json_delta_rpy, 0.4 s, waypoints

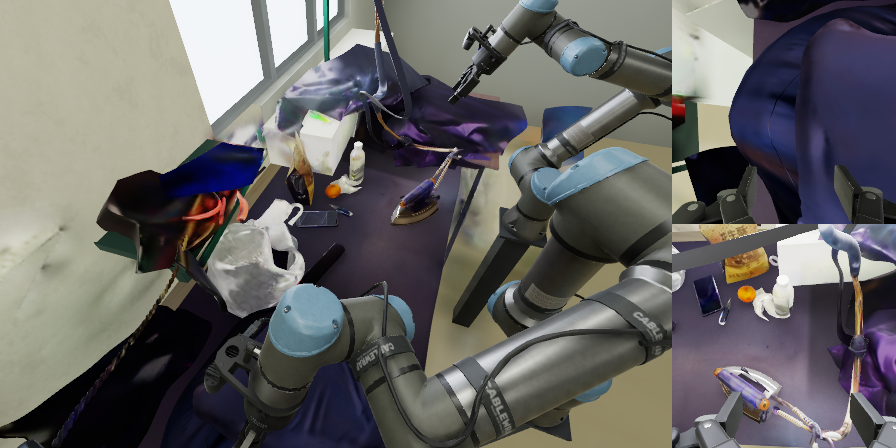R 380 -366 416, 48 -1 -88, -2 -100 0, 88. L 559 645 283, 25 34 -91, -5 -93 -37, 66. Camera 408 674 887, 22 -63 -74, -94 -33 0

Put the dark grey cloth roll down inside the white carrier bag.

{"left": {"position": {"x": -3.5, "y": -23.0, "z": 46.0}, "rotation": {"roll": -0.1, "pitch": -0.4, "yaw": 1.0}}}
